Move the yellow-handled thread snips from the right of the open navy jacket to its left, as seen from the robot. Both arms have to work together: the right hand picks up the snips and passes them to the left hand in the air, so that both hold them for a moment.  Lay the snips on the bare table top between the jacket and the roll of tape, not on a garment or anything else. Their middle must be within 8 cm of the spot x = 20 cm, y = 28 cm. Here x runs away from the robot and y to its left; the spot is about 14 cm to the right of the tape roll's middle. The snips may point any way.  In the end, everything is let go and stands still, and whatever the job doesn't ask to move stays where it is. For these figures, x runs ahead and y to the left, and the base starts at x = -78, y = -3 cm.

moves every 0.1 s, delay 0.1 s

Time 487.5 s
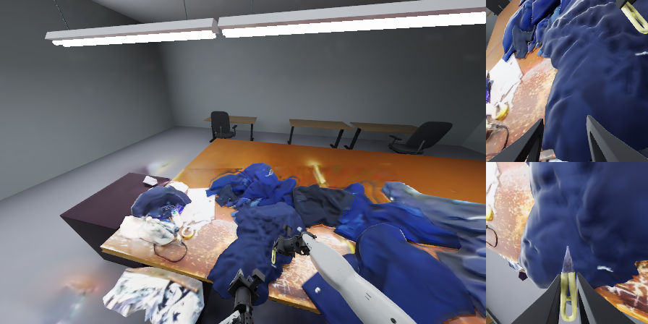C530 R543695350449581528582556488016e621643238 L506687320504552585576553463046e416645212 E500531

R477495499496511503490 L514499503504504503500e512505498
R475495499496511505490 L517502498504504503500
R478497495497505504490e496500503 L512504495501503502500
R483501493496504503490e501497504 L507504500501502501500
R493500498497505501490 L505501506502501501500
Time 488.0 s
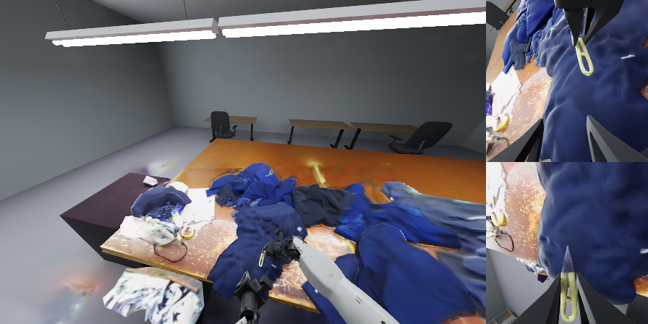C530 R530695345447580528576560473016e615646238 L512689319508549587571558461046e419647212 E500531

R495493507499507502490 L506501507502501502500e509503500
R490494503499505502490 L507500505502502501500e509503499
R487497499499503502490e500498505 L507500502
R490497499499503502490e504495507 L505503500
R494499499498502501490 L504503501500501501500
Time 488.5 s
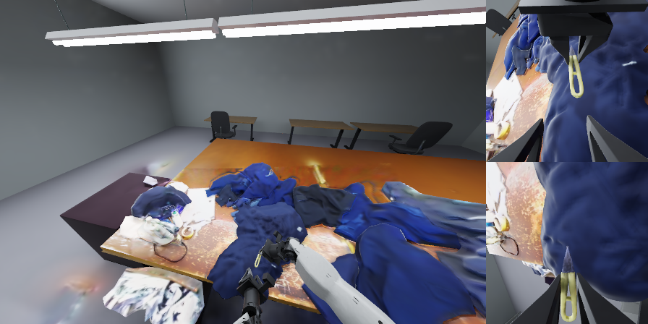C530 R526696344447580529572560465016e614646238 L515689322509546588570560462046e422648213 E500531

R498495506499504501490 L504502502501501502500
R496495505500503501490 L505501501
R496496503e502497504 L503498503
R498497502e503496504 L501498502
R501497503
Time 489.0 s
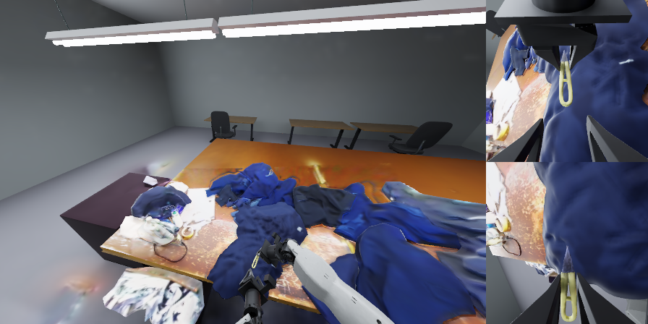C530 R524696344447580529570561461016e614646239 L516690322509546588568561461046e422649214 E500531

R503496505
R502496505
R502496505
R502496504
R501497502
hold
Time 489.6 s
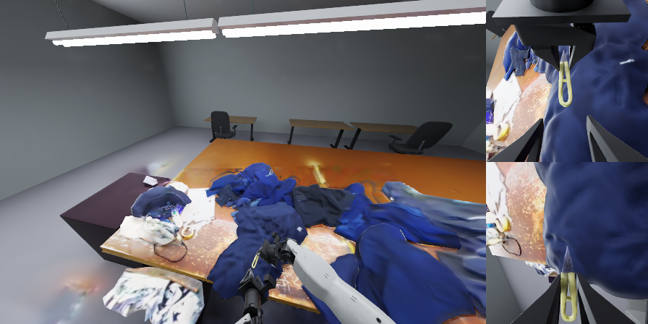C530 R524695344447579529570561462016e615645240 L516690322509546588568562461046e423649214 E500531

hold
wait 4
L502503509
L504507517501499499500
L504506519
L504504515501500499495
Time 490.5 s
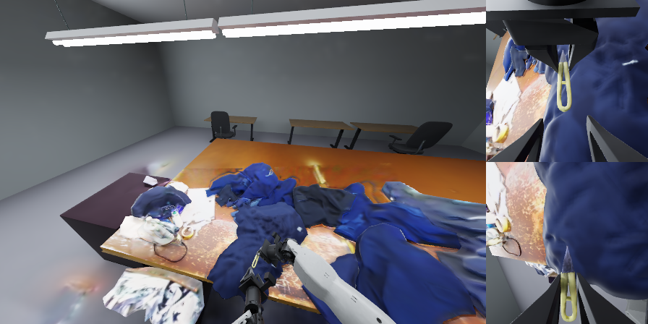C530 R524695345447580529570561462016e615645240 L517693326508545589568562462046e424649216 E500531

L502504513500500499495
L501505511
L501503509
L502502508
L501502508
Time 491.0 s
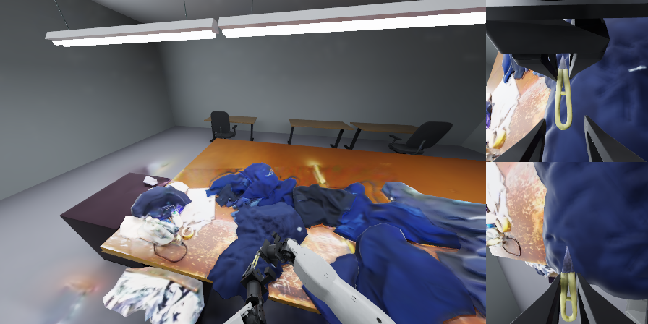C530 R524695345447580529570561462016e615645240 L518695331509544589569562463041e427650219 E500531

L501501506
L501500506e505500499
L501501506
L500501504500500499460
L501501500500500499460
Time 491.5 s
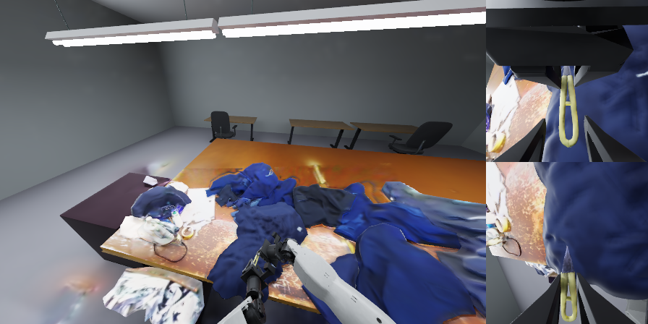C530 R524695345447579530569561462016e615645240 L518695335508544589569562463034e429651221 E500531

L500500499500500500474
L499499499500500500480
L499499499500500500480
L499500499500500500480
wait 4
R500499500500500500525
R500499500500500500525
R500499500500500500521
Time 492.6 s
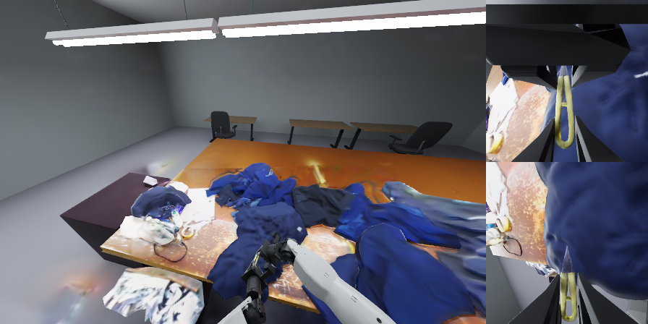C530 R524695345447579530569561462028e615645240 L518696335509544589570561463021e429651221 E500531

hold
L500498501
L500498501
hold
R505493499
R511487498
R523482498 L489499494499499499490
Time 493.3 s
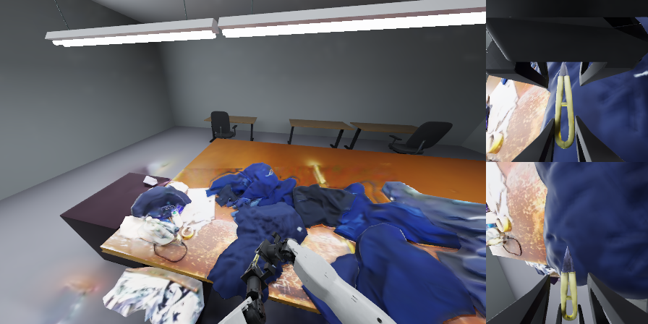C530 R525694345447579530569561462040e616645240 L518696335509544589570561463021e429651220 E500531

R532481497 L479499489498499498490
R532488495 L468500493497499495490
R528492495e526485495 L461501502496499494490
R524494495e523486497 L459499510496499494490
R516495497 L473496508498500496490
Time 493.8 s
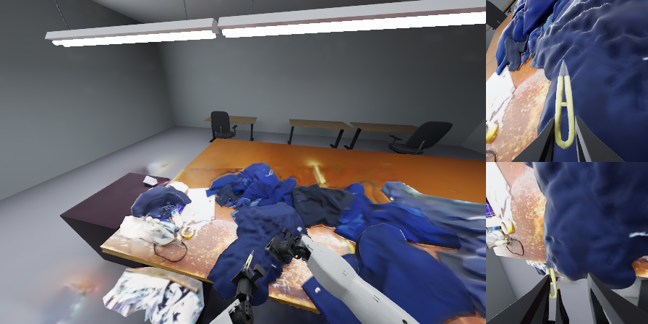C530 R538687344447579530569561461040e626640238 L507697333511548587574554461021e421648216 E500531

R516495499 L476496509498499496490
R518494498 L474499512496499494490
R521493497 L470498516496499492490
R519497498 L474497513498499496490
R518497498 L474498513498499497490
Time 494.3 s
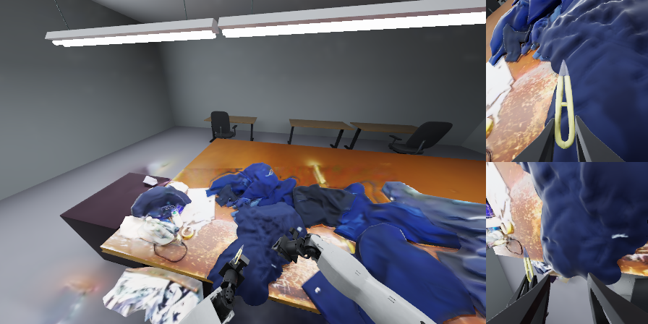C530 R547684344448580530570561462040e633636236 L493696340514551585580545460021e413644217 E500531

R518496497 L474500514496500494490
R522496496 L469500519495499493490e490492501
R519498498 L472498516498499497490e493494500
R518499498 L474499516498498496490
R519498497 L479503513495500493490
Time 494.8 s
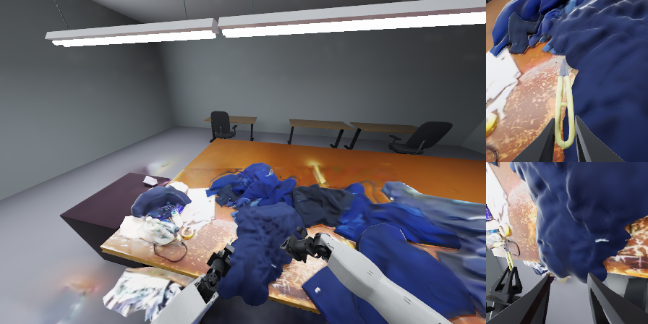C530 R555683344448580530570560462040e639632234 L480696347517554582584536459021e407640218 E500531

R523498497 L471502519495499493490
R520499498 L475498516498499497490
R509499499 L474498519498499497490
R500499498 L475501520497499494490
R497499498 L470504523496498493490
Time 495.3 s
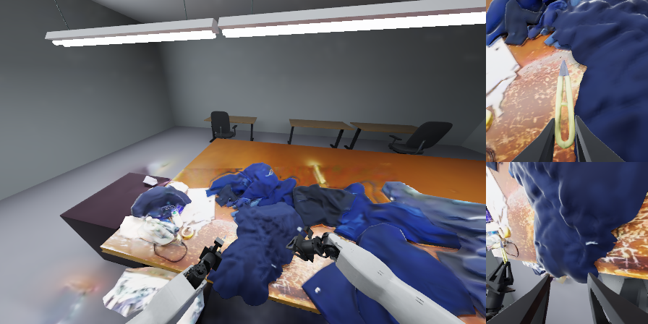C530 R563682344448580531570560462040e643629232 L470698354523558578587524457021e404638221 E500531

R498500498 L477501518498498496490
R498500498e496503496 L478502518498499497490
R498500498e496503496 L478507520497500495490
R498500498 L471511524497499494490
L478504519499498496490e504500509
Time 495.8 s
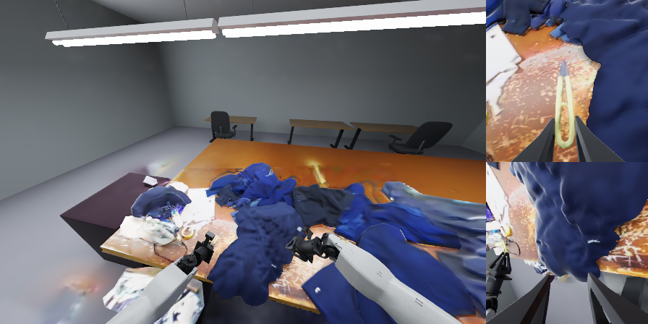C530 R562682343447579530569561462040e642630232 L458703362527561575589513457021e403637226 E500531

R501498501 L482506518499499497490
L486514518498500495490
L481523521496499495490
L484512517498498497490
L488512517499499497490
